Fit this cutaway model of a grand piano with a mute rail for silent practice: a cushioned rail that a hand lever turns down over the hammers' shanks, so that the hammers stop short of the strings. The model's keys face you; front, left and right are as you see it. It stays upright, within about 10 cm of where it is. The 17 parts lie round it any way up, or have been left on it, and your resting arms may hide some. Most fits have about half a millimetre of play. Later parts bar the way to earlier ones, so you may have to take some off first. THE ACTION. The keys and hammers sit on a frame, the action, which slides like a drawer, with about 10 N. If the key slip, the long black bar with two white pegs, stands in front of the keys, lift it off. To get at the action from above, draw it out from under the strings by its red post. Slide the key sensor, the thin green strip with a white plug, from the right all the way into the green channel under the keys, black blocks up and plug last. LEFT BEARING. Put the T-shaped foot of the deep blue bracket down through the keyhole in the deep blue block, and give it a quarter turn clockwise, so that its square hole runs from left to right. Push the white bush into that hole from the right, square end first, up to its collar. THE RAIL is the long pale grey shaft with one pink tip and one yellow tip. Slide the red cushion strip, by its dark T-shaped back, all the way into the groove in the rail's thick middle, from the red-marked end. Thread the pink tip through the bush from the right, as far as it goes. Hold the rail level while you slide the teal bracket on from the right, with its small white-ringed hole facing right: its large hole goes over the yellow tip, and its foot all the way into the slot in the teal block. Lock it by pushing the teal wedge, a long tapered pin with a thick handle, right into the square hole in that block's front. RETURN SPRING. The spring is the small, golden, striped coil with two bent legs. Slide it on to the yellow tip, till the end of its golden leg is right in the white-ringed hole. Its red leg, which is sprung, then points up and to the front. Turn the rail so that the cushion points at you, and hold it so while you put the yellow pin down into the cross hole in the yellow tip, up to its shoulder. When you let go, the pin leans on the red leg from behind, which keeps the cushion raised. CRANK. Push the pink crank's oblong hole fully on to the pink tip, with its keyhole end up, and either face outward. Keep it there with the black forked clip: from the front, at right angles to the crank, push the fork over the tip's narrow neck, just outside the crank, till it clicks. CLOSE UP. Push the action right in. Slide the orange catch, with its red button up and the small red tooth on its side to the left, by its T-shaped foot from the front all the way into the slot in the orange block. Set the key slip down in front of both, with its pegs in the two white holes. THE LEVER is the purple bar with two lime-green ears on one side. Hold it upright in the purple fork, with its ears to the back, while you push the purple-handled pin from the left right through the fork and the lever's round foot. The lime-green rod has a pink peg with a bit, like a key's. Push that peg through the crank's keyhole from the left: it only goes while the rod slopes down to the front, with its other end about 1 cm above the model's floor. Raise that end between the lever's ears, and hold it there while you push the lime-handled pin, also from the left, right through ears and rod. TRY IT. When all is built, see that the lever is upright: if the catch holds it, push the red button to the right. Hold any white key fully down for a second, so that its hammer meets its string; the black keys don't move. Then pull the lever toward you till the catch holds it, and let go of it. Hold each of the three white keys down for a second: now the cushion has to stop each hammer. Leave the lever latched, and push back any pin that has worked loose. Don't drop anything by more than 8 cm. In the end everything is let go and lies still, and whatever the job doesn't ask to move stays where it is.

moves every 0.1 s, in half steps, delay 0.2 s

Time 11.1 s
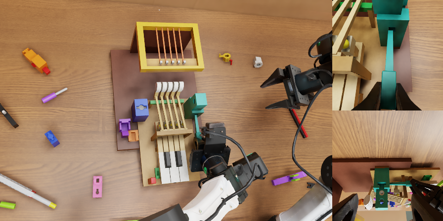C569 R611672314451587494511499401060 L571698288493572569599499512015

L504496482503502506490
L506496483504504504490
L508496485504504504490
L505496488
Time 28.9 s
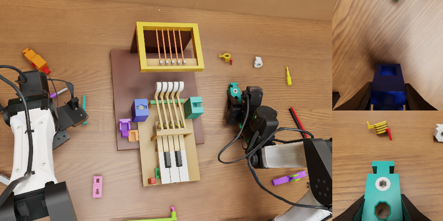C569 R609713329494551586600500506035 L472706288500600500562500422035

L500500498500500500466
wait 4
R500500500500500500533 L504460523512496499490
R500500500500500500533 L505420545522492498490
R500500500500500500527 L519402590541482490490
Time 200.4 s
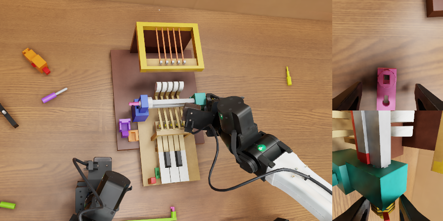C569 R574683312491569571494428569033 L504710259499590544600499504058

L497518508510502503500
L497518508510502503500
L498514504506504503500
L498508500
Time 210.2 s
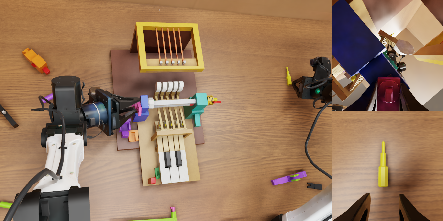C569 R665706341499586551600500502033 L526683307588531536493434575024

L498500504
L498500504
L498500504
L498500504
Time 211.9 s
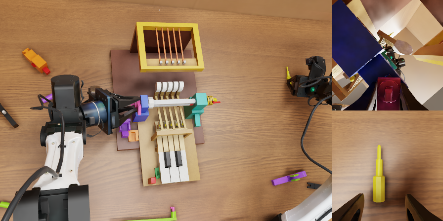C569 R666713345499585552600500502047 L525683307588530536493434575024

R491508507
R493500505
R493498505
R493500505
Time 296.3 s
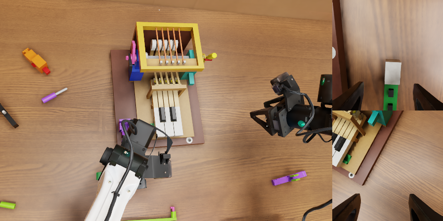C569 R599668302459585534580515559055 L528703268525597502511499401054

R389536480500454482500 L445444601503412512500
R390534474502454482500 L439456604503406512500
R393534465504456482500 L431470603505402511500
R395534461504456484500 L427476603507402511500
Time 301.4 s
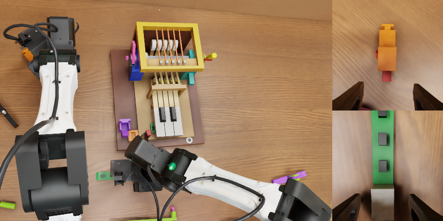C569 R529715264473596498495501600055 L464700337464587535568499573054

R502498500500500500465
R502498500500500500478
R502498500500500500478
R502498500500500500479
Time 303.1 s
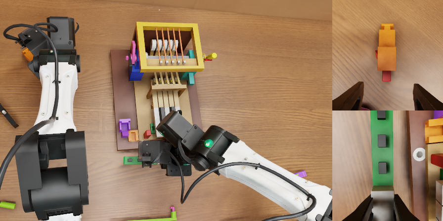C569 R548698274480598497500503600022 L464700337464587535568499573054

R584406543508484515490
R588414545510484517490
R589426550510484517490
R586462567510482515490
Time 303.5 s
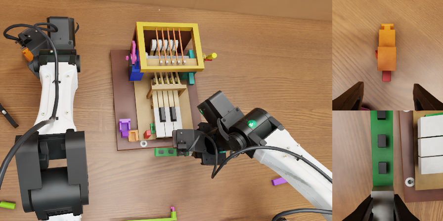C569 R567688278482598494499506600022 L464700337464587535568499573054

R578494584510482515490
R565528591510482515490
R555558592507482513490
R544570581505484513490
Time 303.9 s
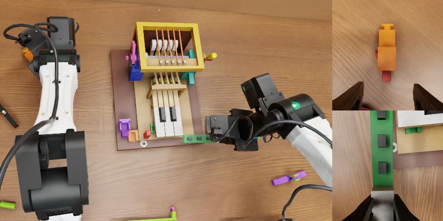C569 R586686289478597495498504600022 L464700337464587535568499573054

R537574570505486511490
R513562550507488511490
R491556527505490509490
R479544508501492508490
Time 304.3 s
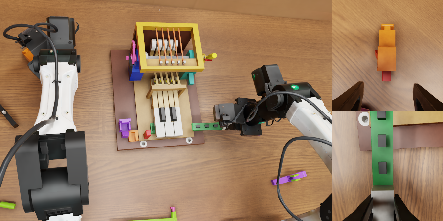C569 R594698300476597496495503600022 L464700337464587535568499573054

R478540498497494508490
R480526498497496508490
R482514498497496508490
R486508501497496506490
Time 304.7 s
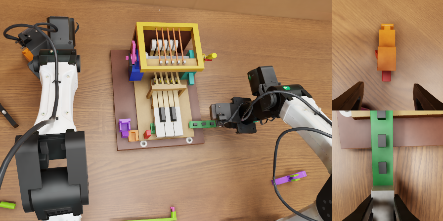C569 R593705302475597498493501600022 L464700337464587535568499573054

R486506503497496506490
R486506503497496506490
R485506505499496506490
R487500507501498506490
R491498507
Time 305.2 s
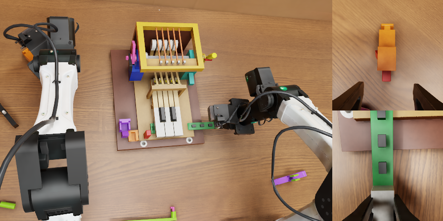C569 R593706301475597496492502600022 L464700337464587535568499573054

R495496506
R497498506
R500498504
R500498504
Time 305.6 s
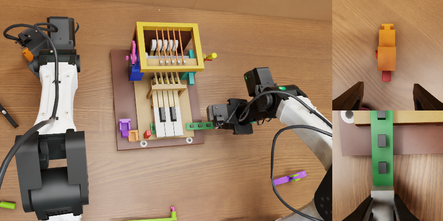C569 R592707301473596496492502600022 L464700337464587535568499573054

R500498504
R500498504
R502498504
R500498502
R500498502
R500498502
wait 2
R496500502
R490502501
R488504501
R488506499
R488508497
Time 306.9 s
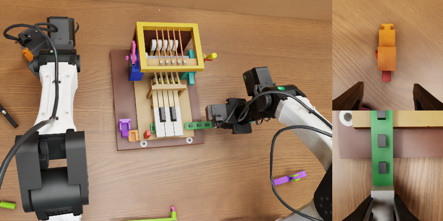C569 R590707302472596497490501600022 L464700337464587535568499573054

R490508495
R495508493
R501508494494504497490
R501508494494504497490
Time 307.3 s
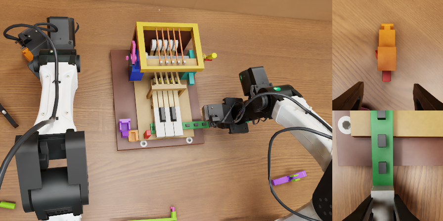C569 R588707302472596498489499599022 L464700337464587535568499573054

R500506496
hold
hold
hold
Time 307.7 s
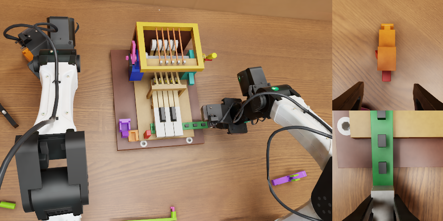C569 R588708302472596497490501600022 L464700337464587535568499573054

hold
R498500500
R492500499
R488500499
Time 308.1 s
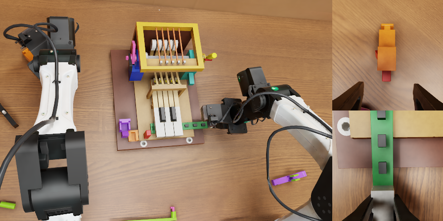C569 R588708302472596496491501600022 L464700337464587535568499573054

R484500498
R482500498
R484500498
R492502499
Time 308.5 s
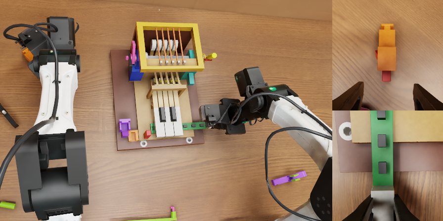C569 R586708301473596496491502600022 L464700337464587535568499573054

hold
hold
hold
R486502501
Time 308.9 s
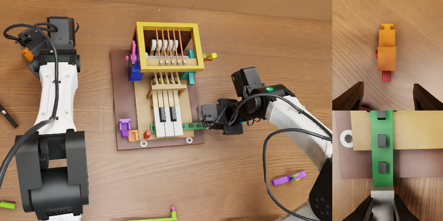C569 R585708301473596495492502600022 L464700337464587535568499573054

R474500497
R464500496
R464500496
R464500496
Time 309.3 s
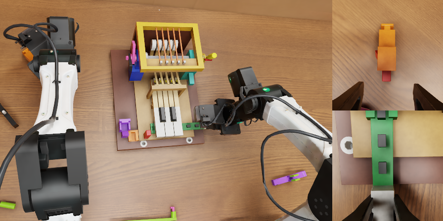C569 R581708301473596496490502600022 L464700337464587535568499573054

R464500496
R464500496
R464500496
R464500494
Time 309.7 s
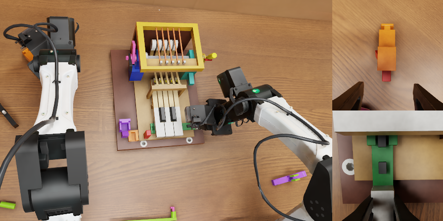C569 R575708300473596496490502600022 L464700337464587535568499573054

R464500496
R464500496
R462500496
R466498494500502502490
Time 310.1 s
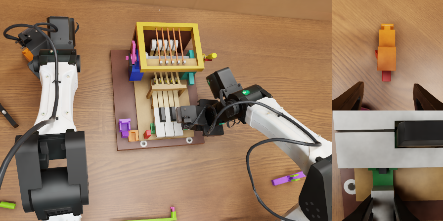C569 R568708300473596496490502600022 L464700337464587535568499573054

R470498495500500504490
R474496495
R474496495
R474496495
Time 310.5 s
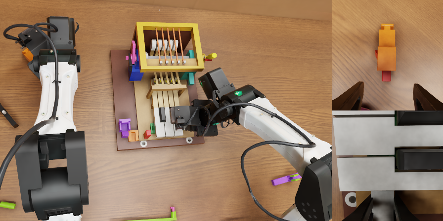C569 R566707299474596496491502600022 L464700337464587535568499573054

R474496495497500506490
R474496495497500506490
R480498498497500506490
R486498499499502506490
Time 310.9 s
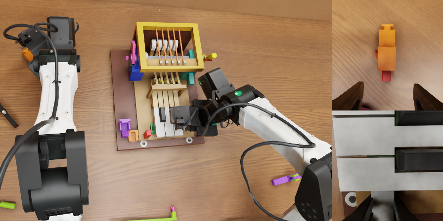C569 R566707299475597496491502600022 L464700337464587535568499573054

R492500499
R498500500498502504490
R502500500
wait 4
L494510503498500500506
L489520509498500500506
L485530512
L479536512
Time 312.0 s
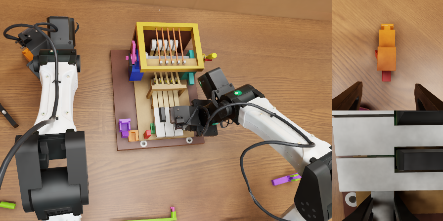C569 R566708299474597496491502600022 L464700337464587535568499573060

L477536512498498500500
L478532514
L480530516
L478530516
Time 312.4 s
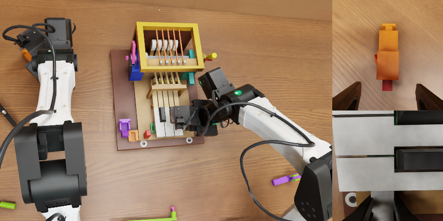C569 R566708299474596495491502600022 L462705338464587533567500574060

L483522510
L487514507
L493506505
L493504505
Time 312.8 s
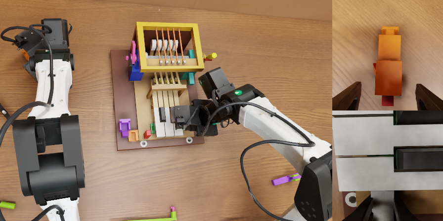C569 R566708299474596495491502600022 L460709340463587532566500575060

L493504505
L493504505
L496504504
L498504502
hold
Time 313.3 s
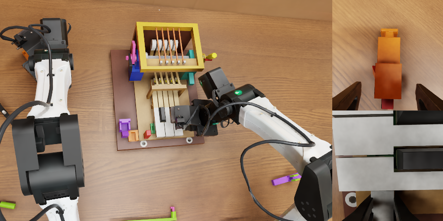C569 R566708299474596495491502600022 L460709340464587533567500574060

hold
hold
L498500500498500500460
L498500498498500500460
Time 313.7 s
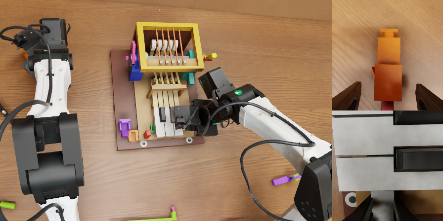C569 R566708299474596495491502600022 L459710340464587533567500574060

L500500498498500500462
L500502496498500500474
L500502496498500500474
L500502496498500500474
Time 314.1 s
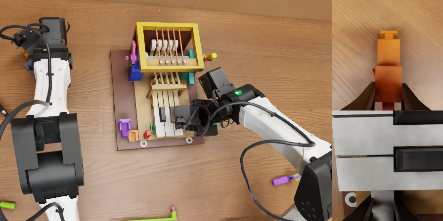C569 R566708299474596495491502600022 L459709341464587533567499574027

L500502496
L500502496
L500502496
L500502496
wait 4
R500500500500500500518 L510454499504500498490
R500500500500500500518 L522404502509502495490
R502500500500500498515 L554376502511506487490
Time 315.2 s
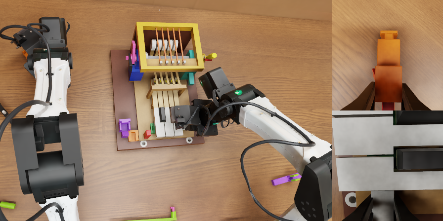C569 R566708299473596495491503600023 L459709341464587533567500574027

R512504501503500492500 L583356515520510478490
R517462512509502493500 L603346517527510473490
R520420520515502493500 L618352510527512469490
R509382513536508500500 L619362494524510466490
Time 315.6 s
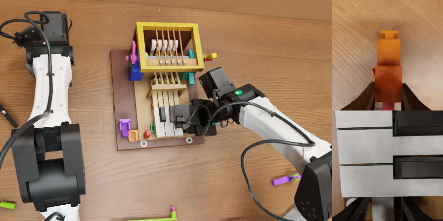C569 R564707299469595494491503600039 L466700335471592527570500572027

R493362509560514506500 L616368486520510466490
R492360485571522515500 L615366476520508464490
R490376465568528519500 L614362470520508464490
R499390456561534529500 L615362460518508462490
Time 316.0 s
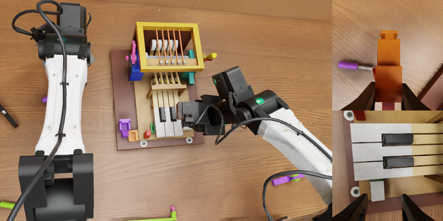C569 R562685299462590521496476597039 L484683330490595530573487567027

R507394454557538536500 L617366456518508460490
R519400450550540545500 L620376448515510457490
R527404449545538553500 L623384442511510455490
R535416451538536560500 L627392439507512450490
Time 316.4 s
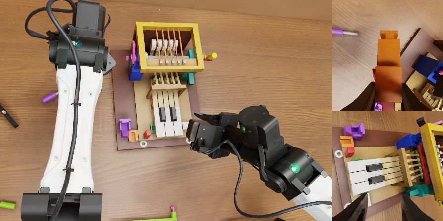C569 R558663290445563556518444581039 L500668320507595530573475563027

R537426456534534564500 L631398435505512448490
R519462492519528548500 L642408434500514444490
R501494528507524533500 L648416435496516439490
R493522546497520514500 L652422433489518434490
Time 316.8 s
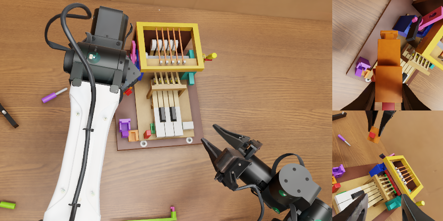C569 R560647281435526571545438564039 L515659311526593526571463560027

R491540543492516501500 L650426427483520432490
R501532530494514497500 L636426428480520438490
R508518519496512496500 L620428428480518442490
R513512513498512496500 L580438446486512458490
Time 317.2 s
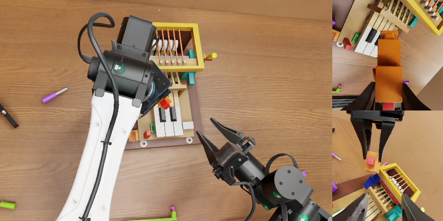C569 R556647286436519574554443561039 L538653300555582512563449558027

R513512513498512496500 L548450465493506471490
R515512514498512496500 L527460477500502482490
R515512514498512498500 L520464482503502486490
R511510511498510498500 L518466484503502488490
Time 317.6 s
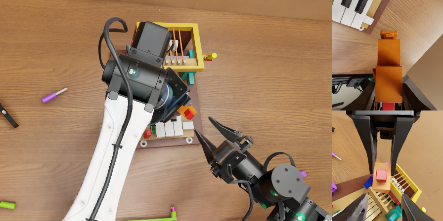C569 R556647286436519575555443561039 L546649296566575504558445560027

R507508507498506498500 L516468484505504488490
R504506504 L514472485505502490490
R502504502 L509482491503502494490
L505496494
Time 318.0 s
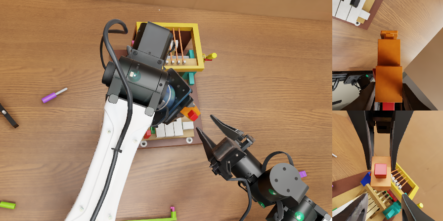C569 R557648287439520577557443559039 L548646295569573505557443559027

L502506500
L500508502
L500508502
L500508502
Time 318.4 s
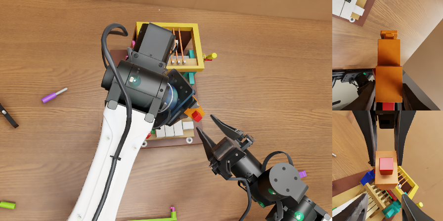C569 R557648288440520577557443559039 L548644294570571505556441558027

L500508502
L500508502
L500508502
L500506502
L500506502
L500504502
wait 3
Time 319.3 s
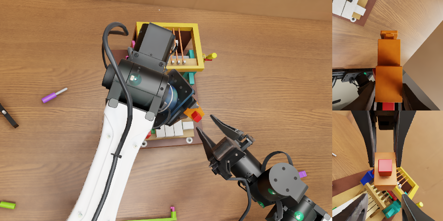C569 R557648288440520577557443559039 L549645294570571504556441559027

R500502504502500500527
R499502508502498502527
R497502510502496504513
R495498510504494504500
R489498513502494502500
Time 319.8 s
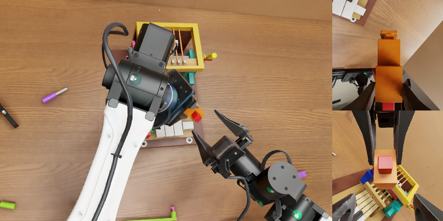C569 R558649289440520578557443559065 L549645294570571504556441559027

R482500516
R485496512
R485486512506498503500
R484476514508498505500
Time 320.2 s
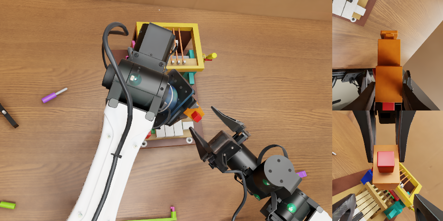C569 R556652291439521576556444561065 L548645294570571504556442559027

R482480516506498505500
R487476511506498503500
R487470513508498505500
R486464515509500507500
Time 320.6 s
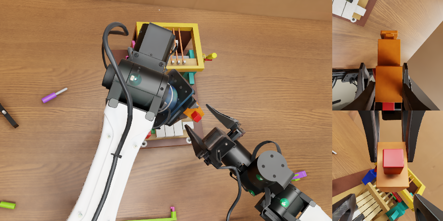C569 R555654293439522576556444561065 L548645294570571504556442559027

R484466518508500505500
R484464516508500505500
R487458513509500507500
R491454511509500507500
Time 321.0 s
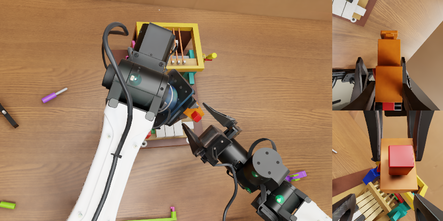C569 R554656294439523576555444562065 L548645294570571504556442559027

R491454509509500507500
R493456507509500507500
R493458507509500507500
R493460507510500505500
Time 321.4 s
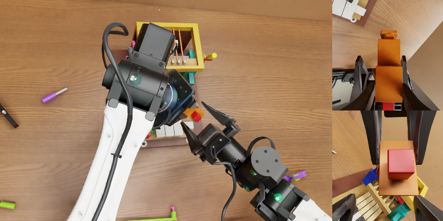C569 R553656295439523576556444561065 L548645294570571504556442559027

R493466505508500505500
R496480504
R498492502
hold
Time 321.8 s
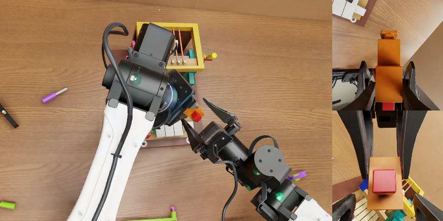C569 R552651295438518577557444560065 L548645294570571504556442559027

hold
R500498500500498500460
R500498500500498500460
R500498500500500500460
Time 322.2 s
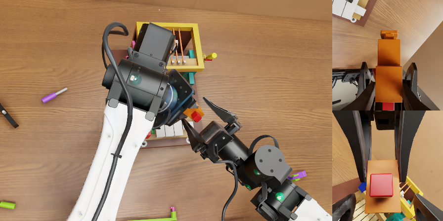C569 R552651296438518577557444560055 L548645294570571504556442559027

R500500500500500500473
R500500500500500500474
R500500500500500500474
hold
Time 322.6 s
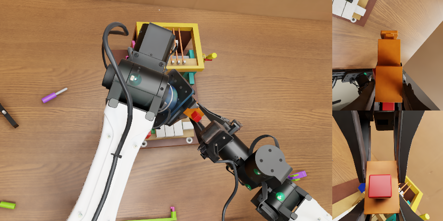C569 R552651296438518577557444560027 L548645294570571504556442559027

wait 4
L500500500500500500533
L500500500500500500533
L500500500500500500525
hold
hold
hold
